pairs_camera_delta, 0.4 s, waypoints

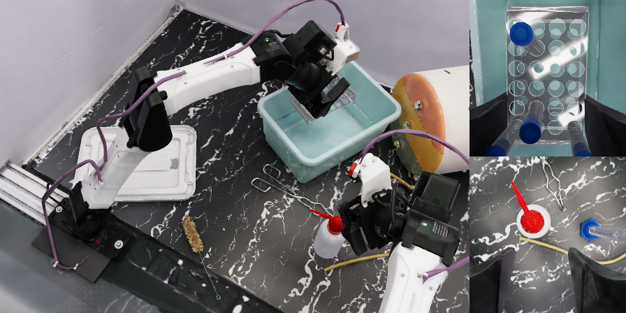R 236 123 852, -34 -15 93, 85 -48 23, 62. L 183 -131 1014, 58 9 81, 52 72 -46, 73. Camera 975, 0 -53 -85

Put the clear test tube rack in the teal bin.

R: position x=-10 y=+10 z=+3 rotation rx=-2.0 ry=-3.2 rz=-0.4 | L: position x=+6 y=-4 z=-10 rotation rx=+0.5 ry=+0.6 rz=-1.5 grip=-41
